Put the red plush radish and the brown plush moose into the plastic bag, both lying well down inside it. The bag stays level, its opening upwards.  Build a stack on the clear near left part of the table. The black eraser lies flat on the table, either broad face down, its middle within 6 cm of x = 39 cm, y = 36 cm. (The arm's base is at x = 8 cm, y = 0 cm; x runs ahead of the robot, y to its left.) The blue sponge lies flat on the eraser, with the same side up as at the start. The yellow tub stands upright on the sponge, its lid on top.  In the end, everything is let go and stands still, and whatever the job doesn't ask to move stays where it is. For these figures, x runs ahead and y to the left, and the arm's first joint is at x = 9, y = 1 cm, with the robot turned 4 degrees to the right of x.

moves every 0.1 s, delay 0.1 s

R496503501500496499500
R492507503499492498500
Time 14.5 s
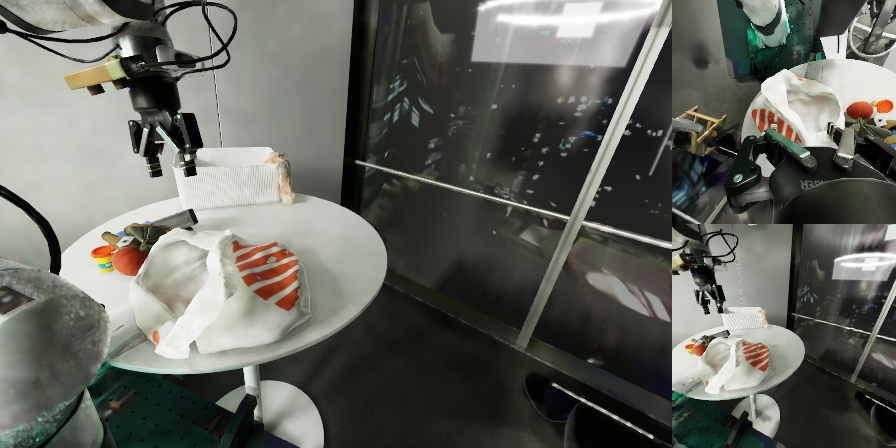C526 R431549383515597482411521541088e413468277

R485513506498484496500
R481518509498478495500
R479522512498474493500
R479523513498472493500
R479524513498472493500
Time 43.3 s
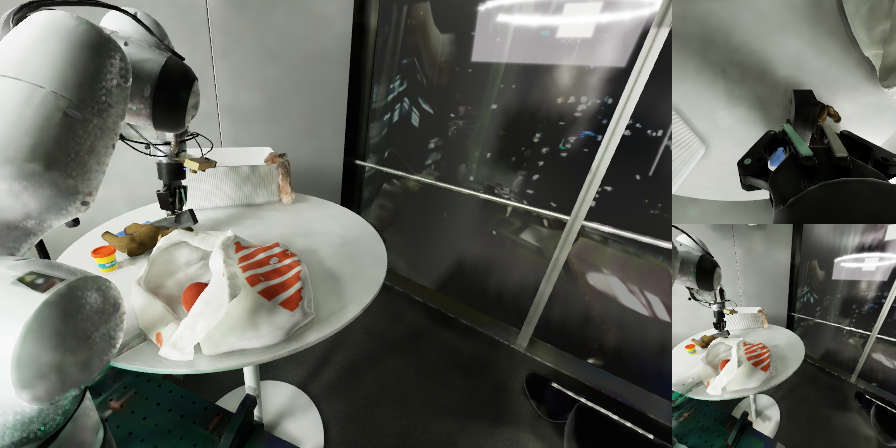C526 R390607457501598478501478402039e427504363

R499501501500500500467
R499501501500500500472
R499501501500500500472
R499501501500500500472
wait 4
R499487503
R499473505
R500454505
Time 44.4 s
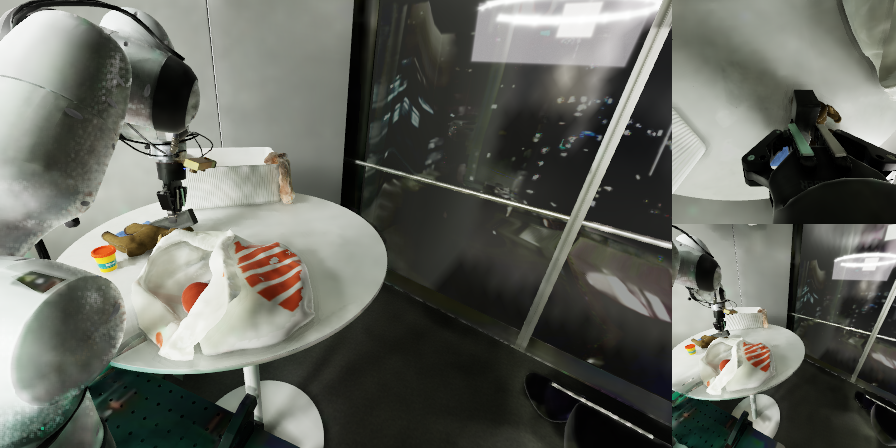C526 R390606457501598479501479402028e426504363

R501439503
R502441499
R501450496
R500468494
R499482493
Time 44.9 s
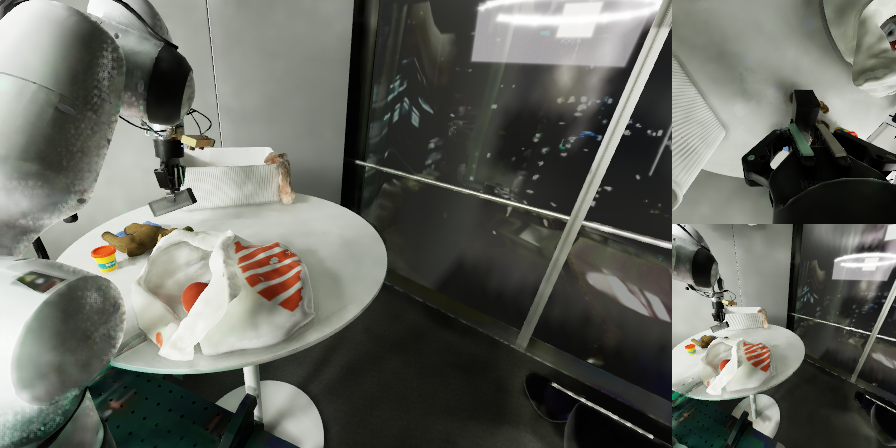C526 R390590460502598481500481402028e426501361

R499491493497499502490
R499494493497500502490
R499494493497500502490
R499494493497500502490
R500494495
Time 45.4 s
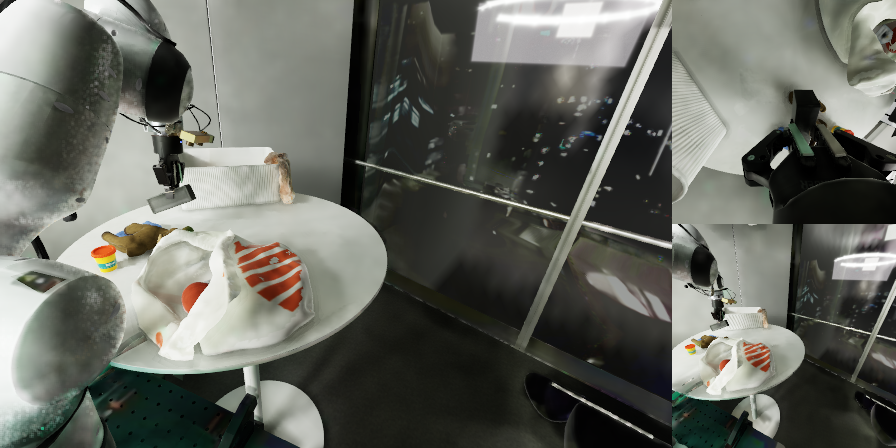C526 R390589459502598480500480402028e426501361

R501494497
R502495499
R502497499
R502499500
hold
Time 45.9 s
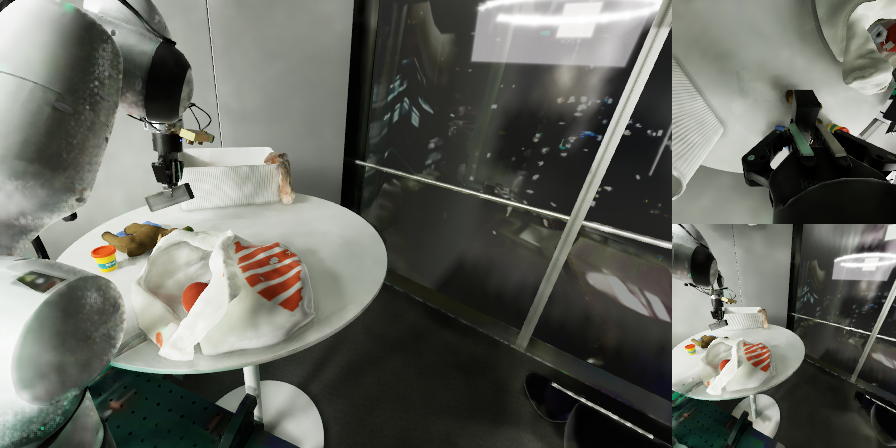C526 R389587458500598478500478402028e426500361

hold
hold
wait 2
R498500492498496499490
R497500484496492498490
R494499471493485497490
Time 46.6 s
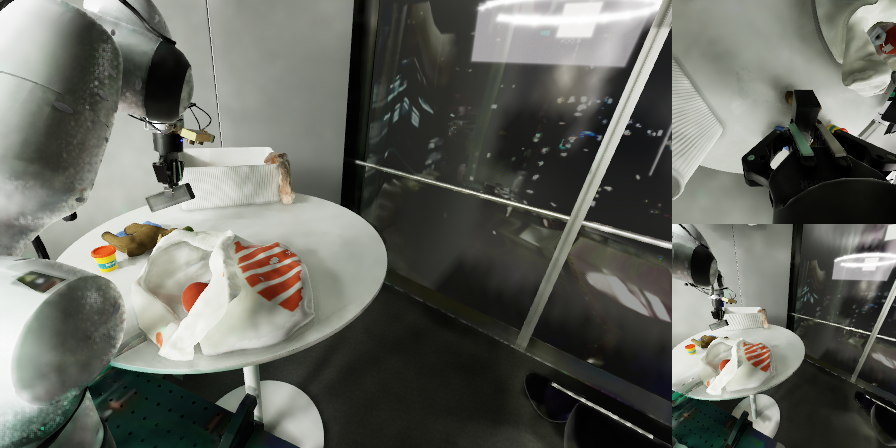C526 R390587457501597477503477403028e425500360

R491499462491481496490
R491498455489477495490
R492499453489476494490
R495500452489474493490
R496501452489474493490
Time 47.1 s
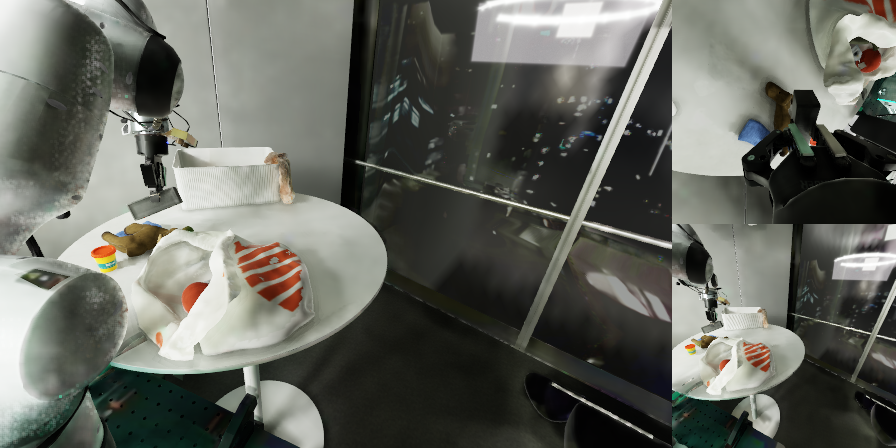C526 R385586442511593464527462411028e422498359

R497503452489474493490
R497505453489474493490
R498507454490474493490
R498509454490473493490
R498511455490473493490
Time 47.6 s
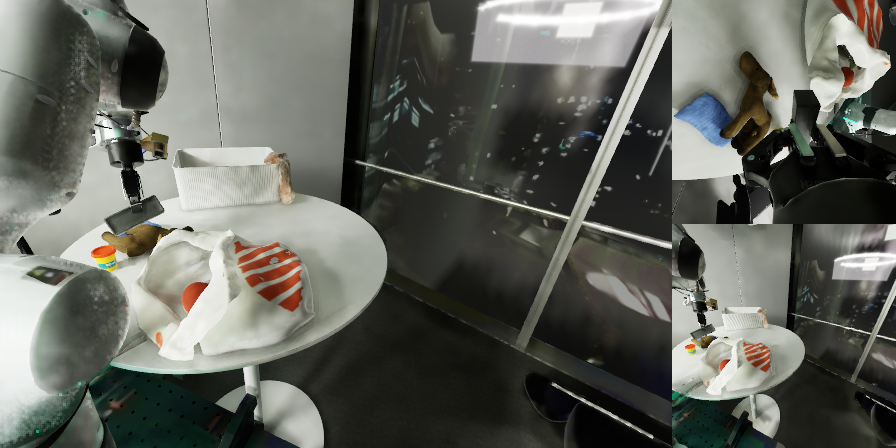C526 R381588424528585455549447431028e418496357

R498512455490473493490
R499514457490473494490
R499515458489473494490
R499517459489473494490
R499518460490473494490
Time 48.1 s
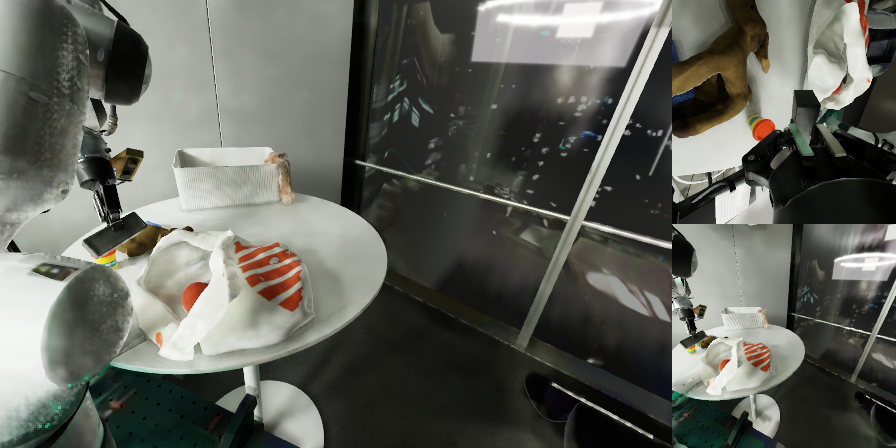C526 R379593409545576454563436456028e414495355

R498520461490472494490
R498521462490472495490
R497521464490473495490
R497520468490475496490
R498515478493481497490
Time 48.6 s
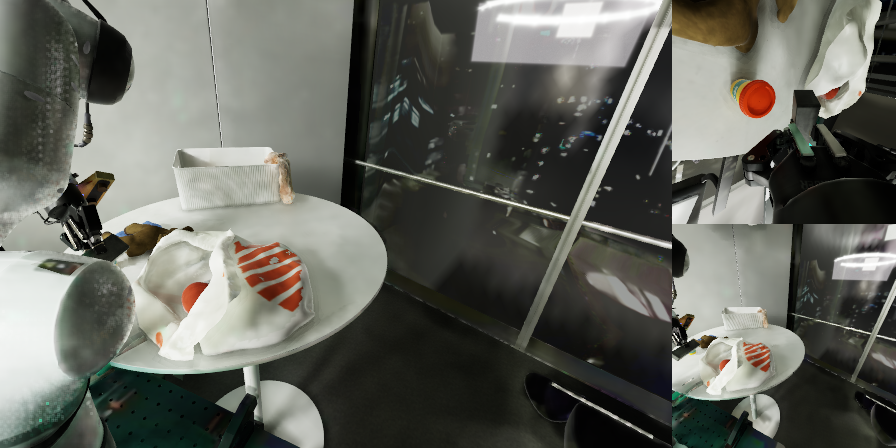C526 R377600393563566460568428487028e410494353

R499517486496487498490
R500518492499492499490
R499520495500494499490
R498519497500495500490
R496520500501496501490
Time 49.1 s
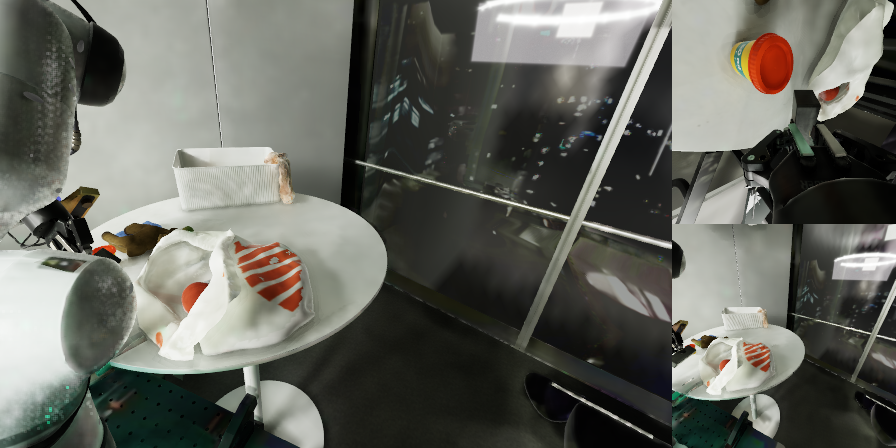C526 R377604386570561463566425500028e407495353

R495520502502496501490
R494520504503497502490
R494520504503497502490
R494520504503497502490
R495519504504497501490
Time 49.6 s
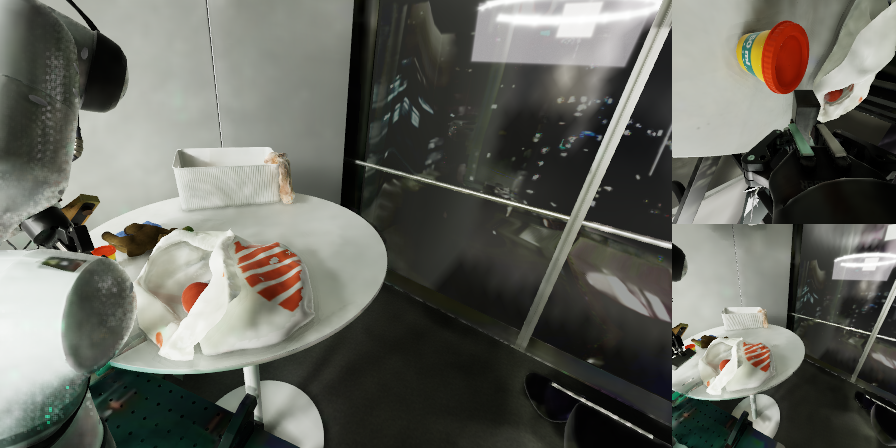C526 R377607385570561463566425503028e407497354

R495517505504498501490
R495514505504498501490
R494512505504498501490
R494511505504498501490
R494511505504498501490
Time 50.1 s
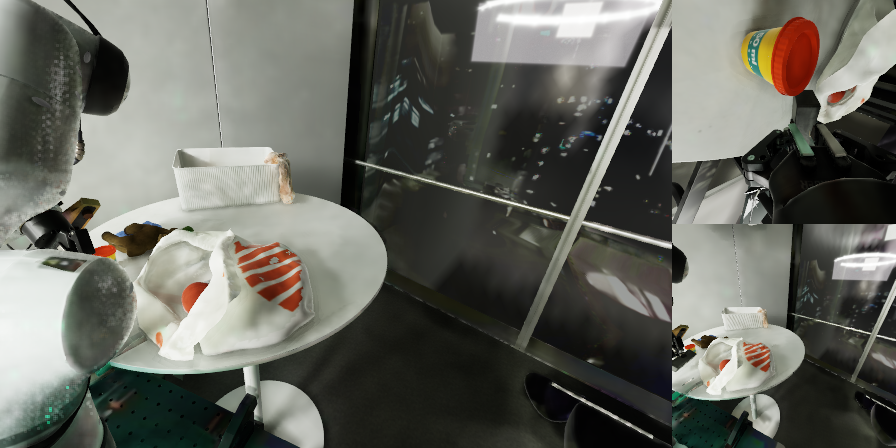C526 R377609385571560463566425503028e407498355

R494511505504498501490
R495510504504499501490
R497507502
R498504500
R500501500
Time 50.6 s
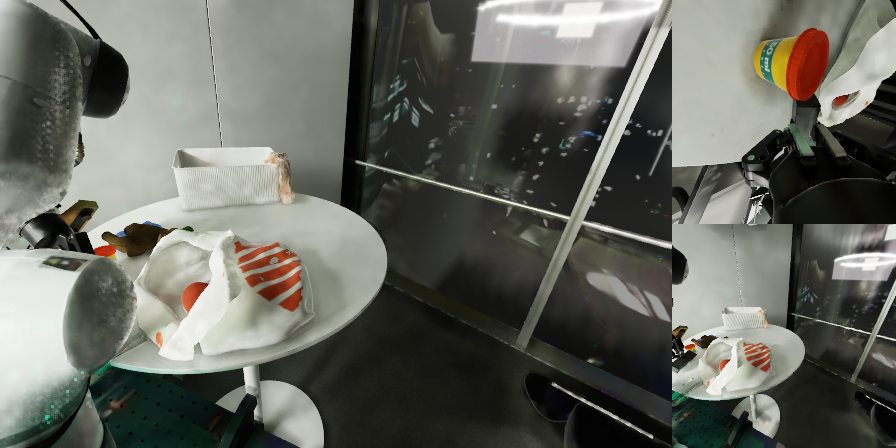C526 R376612387571562466567425502028e406499356

R500499499
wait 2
R501498500
R502499500
R502499500
R502499500
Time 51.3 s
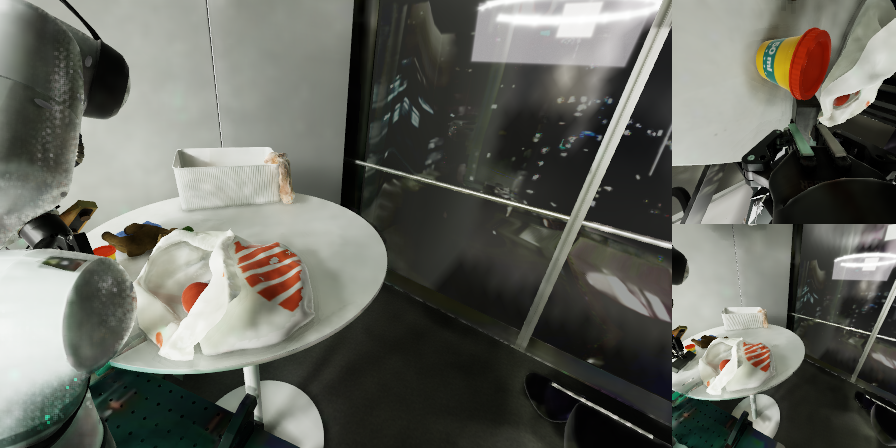C526 R375612387570563466567426501028e406499356

hold
hold
R496497500500500500522
R493495500500500500522
R491493500500500500522
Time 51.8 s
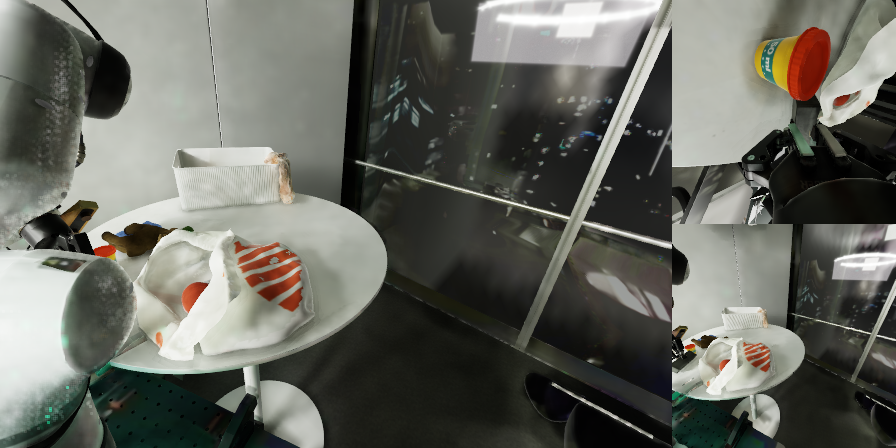C526 R375612386570563466567426501036e407499356

R489492500500500500514
R486490501500500500505
R483488502
R480485501
R477483500
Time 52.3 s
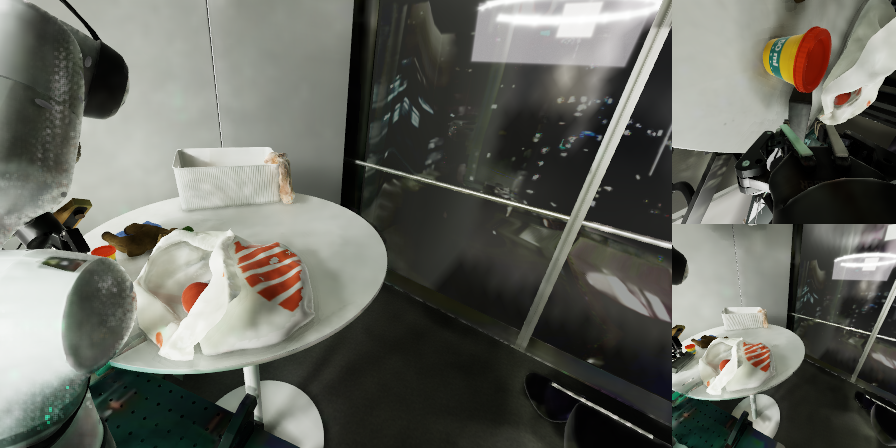C526 R372611386570564468568427502050e406499356

R478477499498502498500
R479472498498502498500
R482461497497503498500
R484451497497503498500
R488453497497503498500
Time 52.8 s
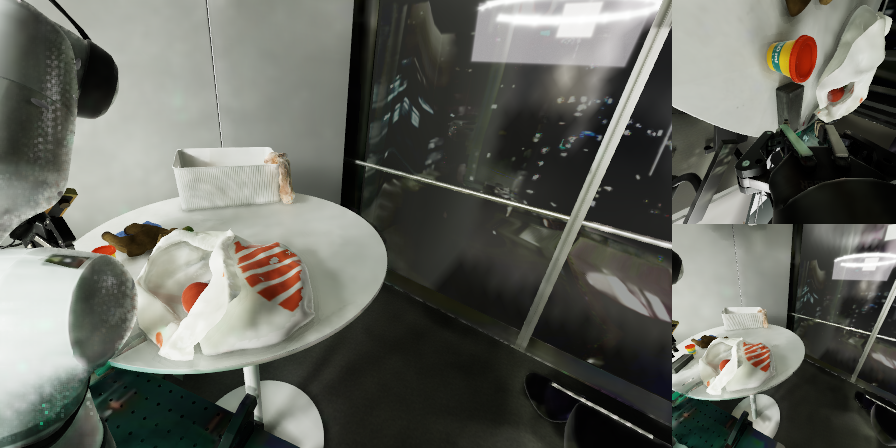C526 R366603387570564469568426501050e403498354

R490458497498502499500
R493471497497501499500
R495482496496501499500
R497489496496501499500
R497493495495501499500
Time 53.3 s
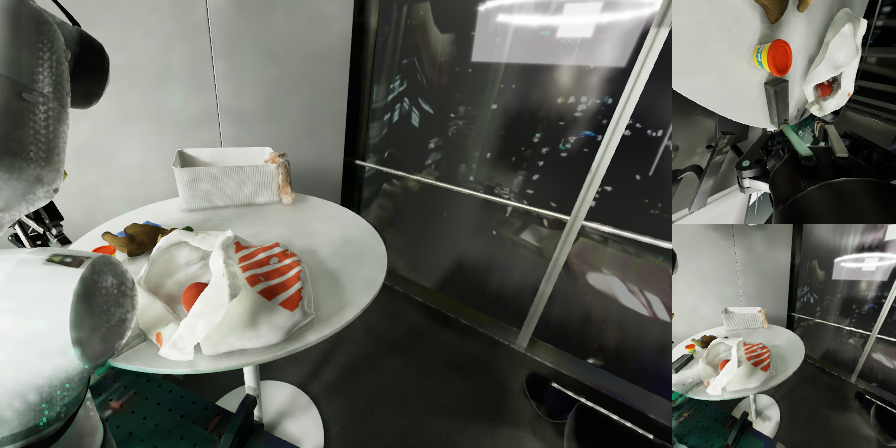C526 R364593387570564469567426499050e403495352

R497493496495501500500
R497493496495501500500
R497494498496501500500
R497496499
R498499500
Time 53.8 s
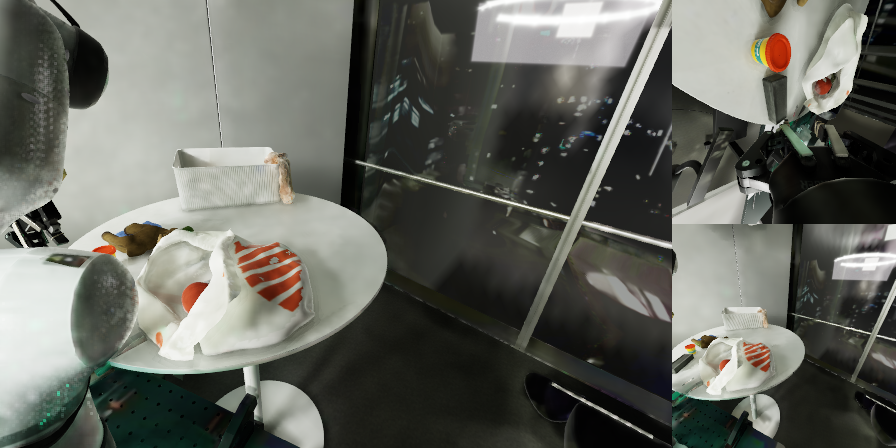C526 R363592386570563467567426501050e403495351

hold
R500502500
R500502500
R500502500
hold
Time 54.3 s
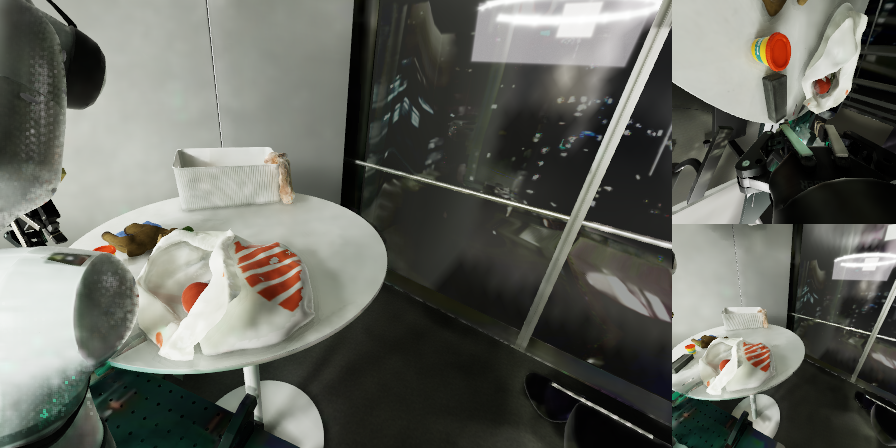C526 R363591386570563466567426502050e402496351

hold
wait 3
R500500503503503500500
R500500506505506501500
R499501511510511503500
R499502514514516504500
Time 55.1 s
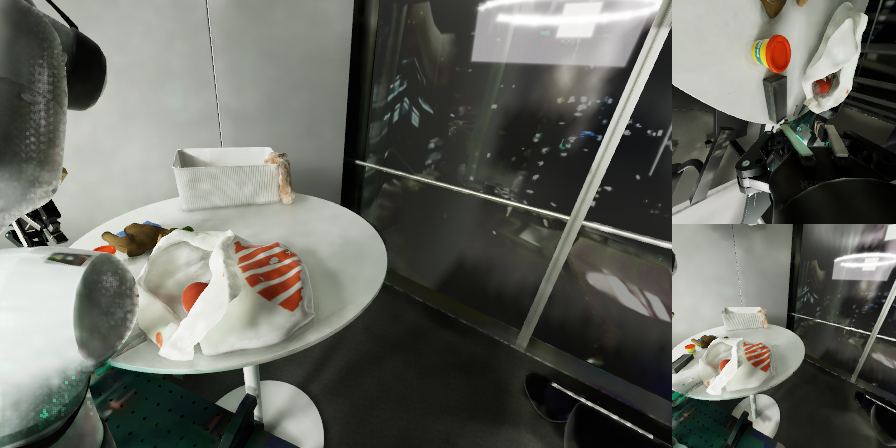C526 R363591387570563465567426499050e402496352

R498504518517520506500
R499503520519522507500
R499501521520523507500
R499500520521523506500
R500500518521523506500
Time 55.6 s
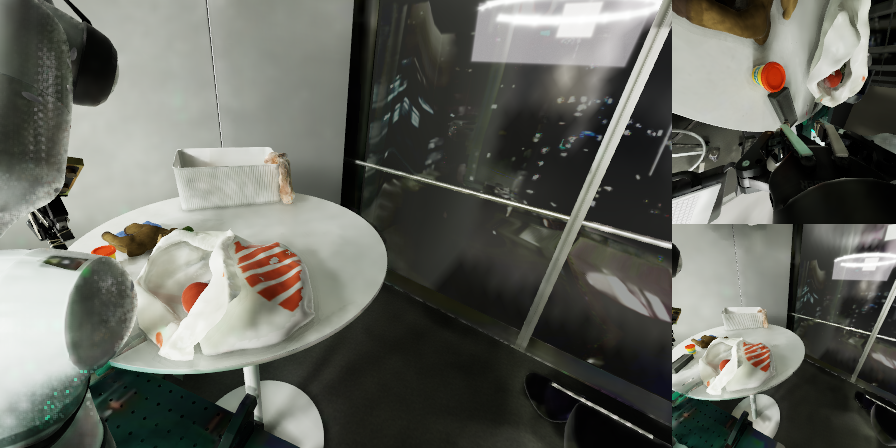C526 R362593394557573462568432471050e406494352

R501501516521522506500
R502502515521522505500
R504502515521523505500
R504503514521523505500
R505503514521523505500
